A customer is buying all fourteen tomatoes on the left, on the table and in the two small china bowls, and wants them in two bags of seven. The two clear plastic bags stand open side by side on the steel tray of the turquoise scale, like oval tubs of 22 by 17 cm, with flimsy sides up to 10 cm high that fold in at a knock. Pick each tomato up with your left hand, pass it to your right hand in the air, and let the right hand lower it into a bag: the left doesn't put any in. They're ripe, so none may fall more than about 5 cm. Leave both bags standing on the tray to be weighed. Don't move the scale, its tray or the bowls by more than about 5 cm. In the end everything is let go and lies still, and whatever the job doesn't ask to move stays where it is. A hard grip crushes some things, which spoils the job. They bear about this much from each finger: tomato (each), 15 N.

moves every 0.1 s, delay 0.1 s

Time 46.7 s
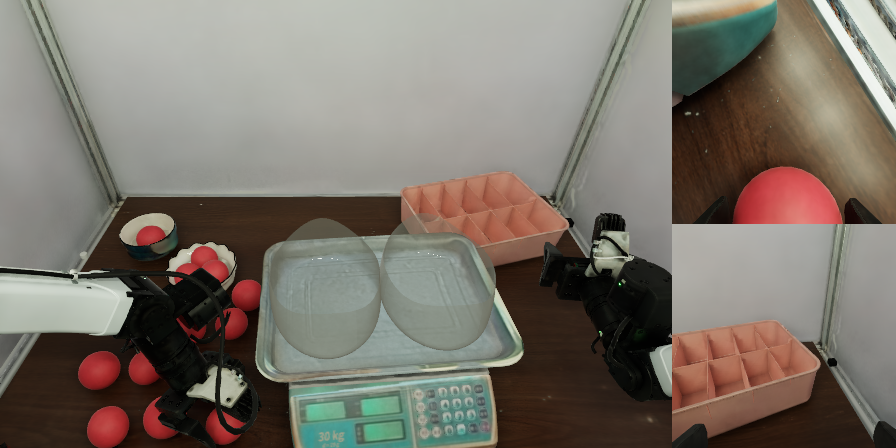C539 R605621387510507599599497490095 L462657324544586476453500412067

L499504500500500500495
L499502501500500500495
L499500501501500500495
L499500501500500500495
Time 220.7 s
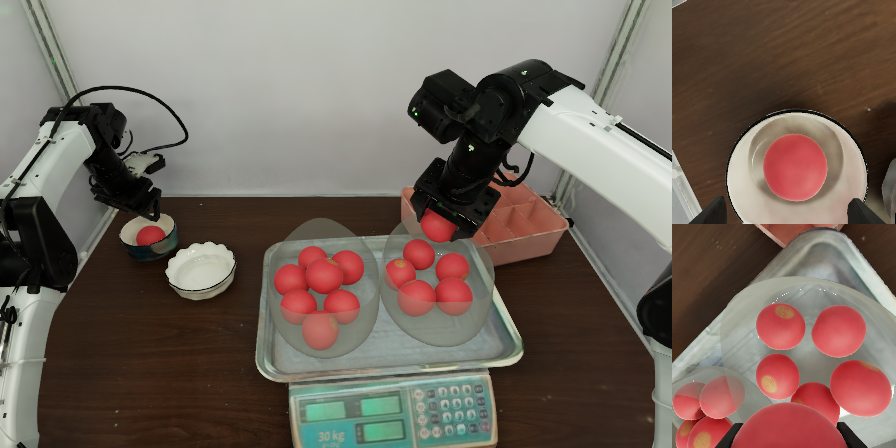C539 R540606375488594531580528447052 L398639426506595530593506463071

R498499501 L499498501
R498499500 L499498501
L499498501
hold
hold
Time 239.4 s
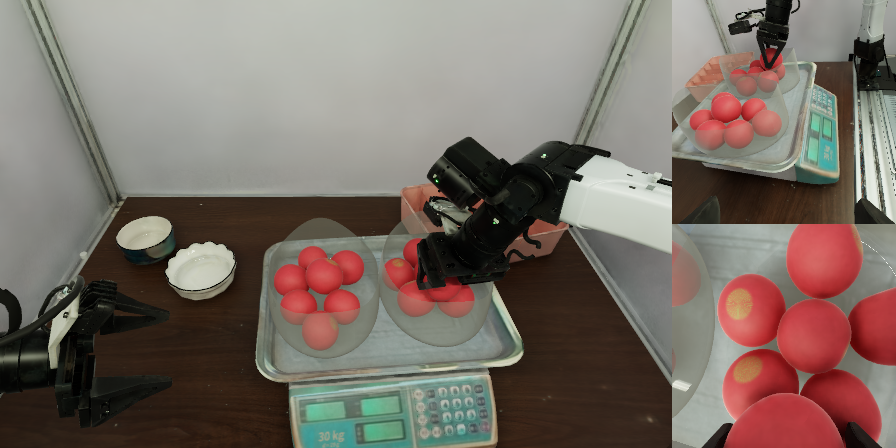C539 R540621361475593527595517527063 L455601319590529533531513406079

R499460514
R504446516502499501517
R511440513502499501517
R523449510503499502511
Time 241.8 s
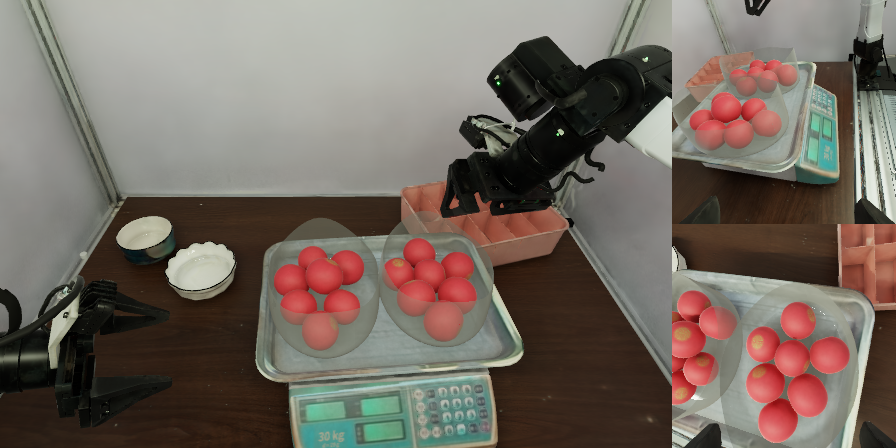C539 R547592369467587537593522530080 L455601319590529533531513406079

hold
hold
hold
hold
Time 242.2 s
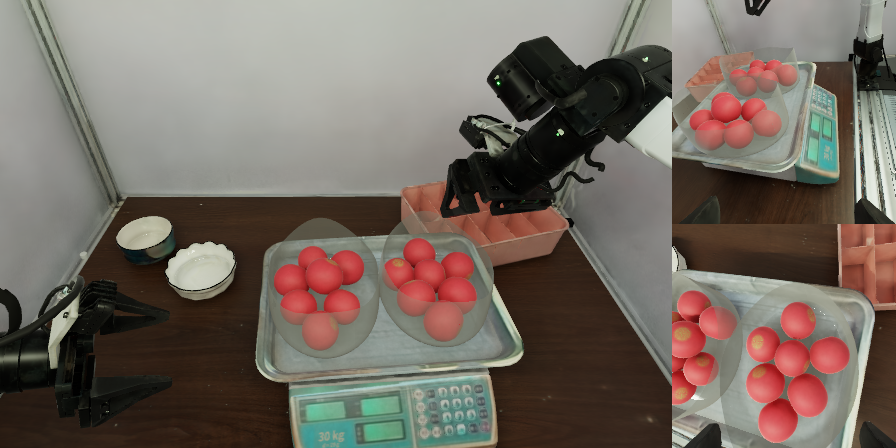C539 R547592369467587537593522530080 L455601319590529533531513406079

hold
hold
hold
hold
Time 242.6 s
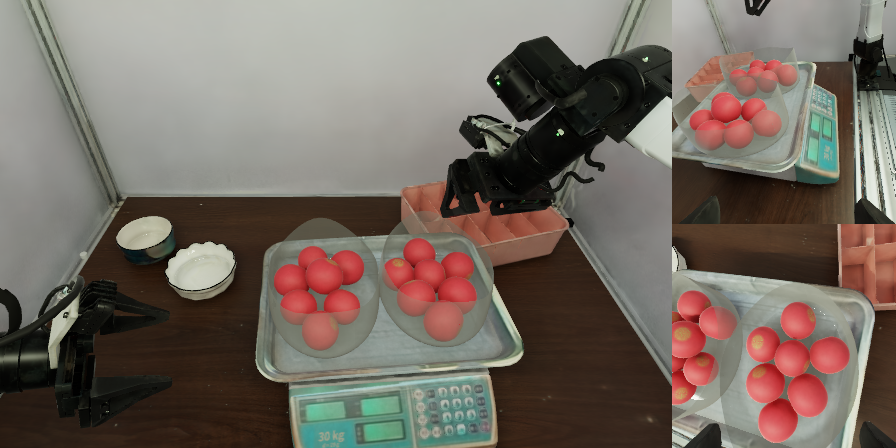C539 R547592369467587537593522530080 L455601319590529533531513406079

done
